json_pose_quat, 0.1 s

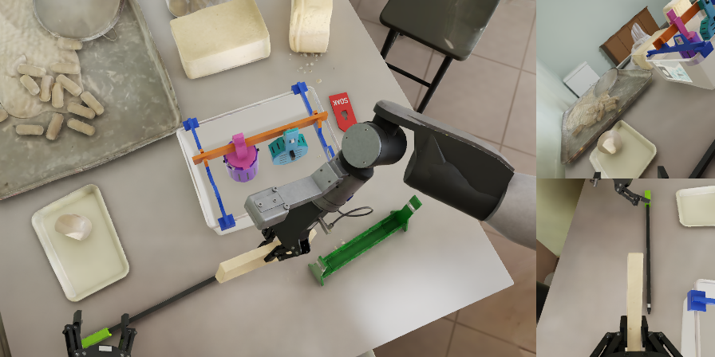R 339 -37 123, -18 66 -73, 98 12 -13, 13. L 340 250 86, 94 -25 -22, -33 -74 -59, 68. Camera 181 27 968, 30 -12 -94, -38 -93 0
{"right": {"position": [0.339, -0.037, 0.123], "rotation": [0.311, -0.635, -0.681, -0.193], "gripper": 0.013}, "left": {"position": [0.340, 0.250, 0.086], "rotation": [0.122, -0.703, 0.341, -0.612], "gripper": 0.068}}

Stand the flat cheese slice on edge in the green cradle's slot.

{"right": {"position": [0.354, -0.049, 0.127], "rotation": [0.324, -0.678, -0.639, -0.163], "gripper": 0.009}, "left": {"position": [0.345, 0.264, 0.095], "rotation": [0.193, -0.677, 0.368, -0.608]}}
